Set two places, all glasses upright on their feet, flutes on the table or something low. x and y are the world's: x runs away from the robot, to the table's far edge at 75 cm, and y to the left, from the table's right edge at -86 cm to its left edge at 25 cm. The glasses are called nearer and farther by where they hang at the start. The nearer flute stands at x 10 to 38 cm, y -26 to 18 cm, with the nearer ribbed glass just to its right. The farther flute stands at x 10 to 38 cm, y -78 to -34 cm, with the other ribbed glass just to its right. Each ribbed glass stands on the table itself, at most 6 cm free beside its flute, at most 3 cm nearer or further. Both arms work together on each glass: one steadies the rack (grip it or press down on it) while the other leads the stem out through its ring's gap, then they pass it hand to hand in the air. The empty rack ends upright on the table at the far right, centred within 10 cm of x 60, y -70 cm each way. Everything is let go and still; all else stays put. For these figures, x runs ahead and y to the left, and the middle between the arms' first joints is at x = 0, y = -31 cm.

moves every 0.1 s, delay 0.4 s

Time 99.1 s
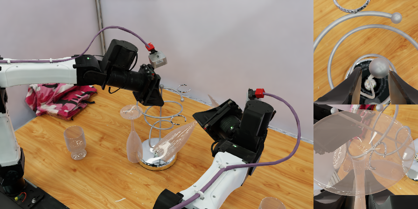C538 R529626409464513592551585508009 L504638434584546528533498406027

R500458571494512528492 L430471522511503492514
R498463565495512528492 L440470516513500485523
R497466560496511527492 L453459512514497477514
R496472546497508522492 L479453502515499470522
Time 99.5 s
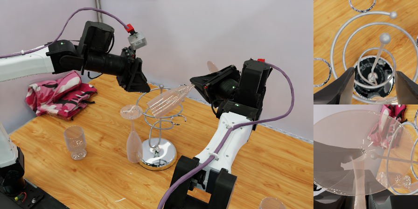C538 R527611430461510591531595503009 L489619438589535528531498405045

R495477536499506518492 L497447495516502465513
R495483521499504512492 L515460492513504469509
R495487513500502508492 L524474492511505473500
R495490506501501505492 L527490493507505481500
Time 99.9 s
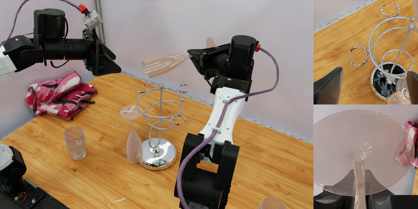C538 R526602450468505595509600498009 L469604441593511536536501407070

R496492503501500503492 L526502498505503487500
R495493502 L521511504502501494500
R495493502 L517518505
R495493502 L512520506
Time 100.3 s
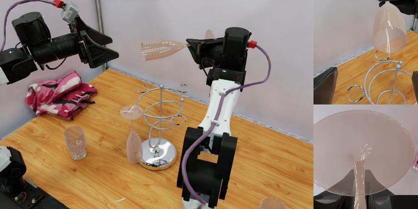C538 R526600455471503596501600497009 L472592437593480530531500405079

R495494502 L510521506501498503500
R495495501 L509522507501497504500
R496497500 L509523508500497505500
R499498500 L509524508500497505500
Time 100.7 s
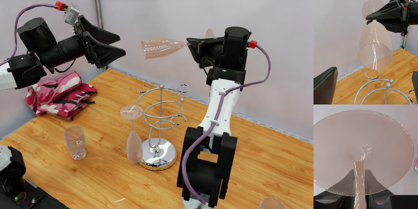C538 R526599456471503596500600497009 L476591436592472526527499404079

L509524509500497505500
L508523508500497505500
L505515506501498504500
L501504503
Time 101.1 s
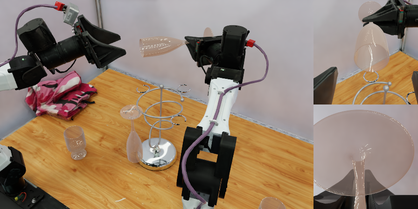C538 R525598456470503595499600497009 L476590435592471526527499404079

L498497500
L498497500
L498497500
L498497499
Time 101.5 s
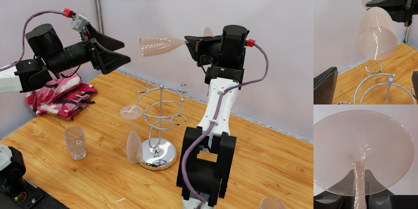C538 R525598456470502595499600497009 L479597438593476529529499404079

L498497499
L498497499
L499498499
L499498499
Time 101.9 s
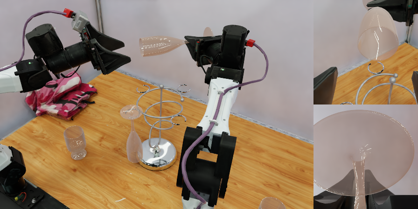C538 R525598456470502595499600497009 L479597438593476528529500404079

L499498499
L499498499
L503496501
L508495503500499499500
L519495506
L530495509
L539495511
L541494512
L540492511
L539490510501500498500
L533490508
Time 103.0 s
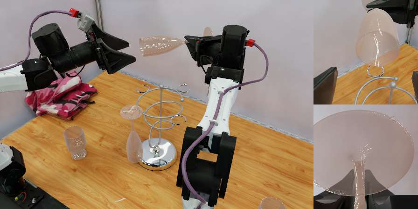C538 R525598456470502595499600497009 L485598439593477529529499404079

L529491507
L519492504
L514492502
L508491501
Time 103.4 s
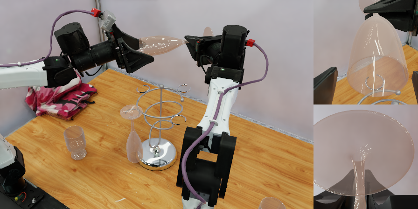C538 R525598456470502595499600498009 L497599443593478528529499404079

L506490501
L505491501
L505493500
L505494500
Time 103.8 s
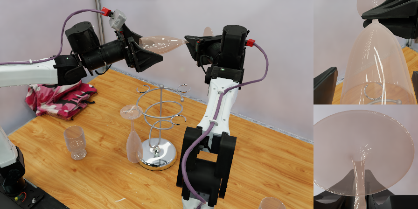C538 R525598456470502595499600498009 L501599443593478528529499404079

L505494500
L505495500
L503497501
L501499501
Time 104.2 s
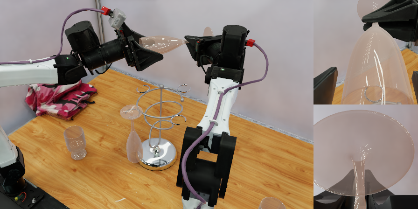C538 R525598456470502595499600498009 L501598444593477528529499404079

hold
hold
hold
L500500500500500500460
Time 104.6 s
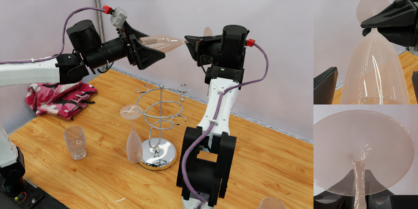C538 R525598456470502595499600498009 L503597444593476528529500404079

L500500500500500500460
L500500500500500500471
L500500500500501500485
L500500500500501500485
L500500500500501500485
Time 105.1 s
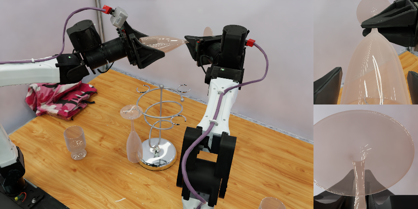C538 R525598456470502595499600498009 L502597444593476529529500404055

R499500500500500500529
R500500499500500500529
R501499492501499500526
R502499486
R505502473500499498500 L499498500
R508502459499499496500 L498499502500502500490
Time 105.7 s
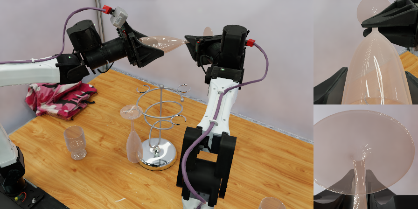C538 R525598456470502596499600498035 L503597444593476529529500404055

R506503453500502484511 L492509512498498505490
R502505454500505473511 L486517524497494510490
R489514462498505462527 L469531534493487518490
R482527471495505456520 L455540536490483525490
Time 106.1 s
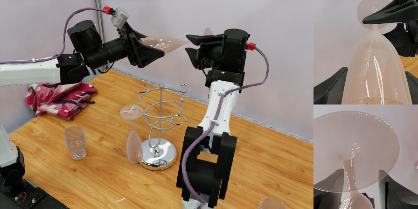C538 R527602453471504596498600495037 L503598443593477528529500404056

R477535477492504452533 L439542531488481528490
R475541480490502450520 L427538526488479529490
R477540478489500449521 L420535521487479528490
R481538476489499449509 L417536517485479529490
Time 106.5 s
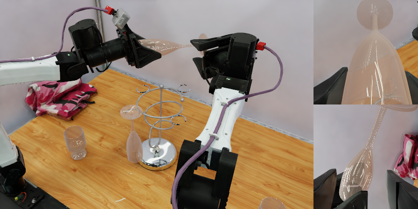C538 R528600441479508597527596498066 L498606452593491536536499407056

R483535474488497449506 L415541512484480531490
R484532473488495449500 L413545507484480533490
R484530472488493450500 L412546498485482536490
R485525472489491452500 L412544491486483537490
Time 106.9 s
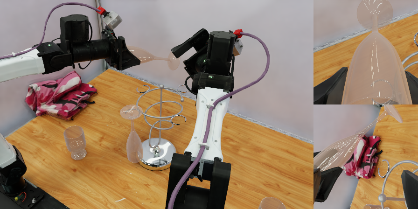C538 R519608438485521597567574494092 L478615460583519552553499415056

R486517474492490458500 L413539484486486538490
R487511475494490463500 L413536480486487538490
R490504479496492473500 L414534475483488536490
R491502482497494480500 L415534471480488534490
